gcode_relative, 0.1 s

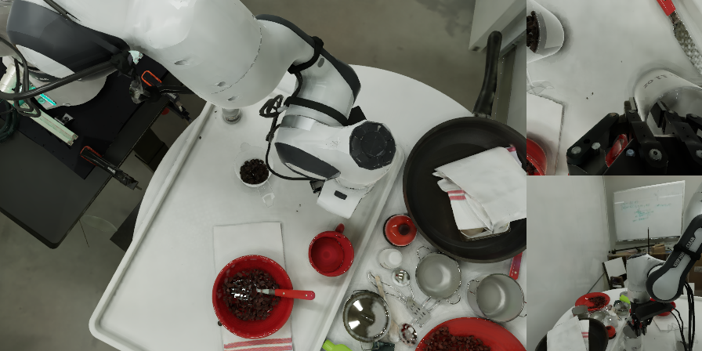R 585 126 81, -1 0 -100, 58 82 -1, 22. Camera 561 -108 1120, -10 15 -98, 82 57 0

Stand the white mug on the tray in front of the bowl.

G91 G1 X0.7 Y0.1 Z0.2 A0.0 B0.0 C0.0 S0.3
